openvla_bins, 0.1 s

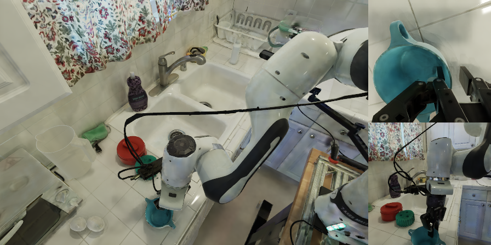R -47 297 697, -12 71 70, 80 -35 49, 28. Camera 766, 0 -65 -76

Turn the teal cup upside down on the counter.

128 128 128 128 128 128 91
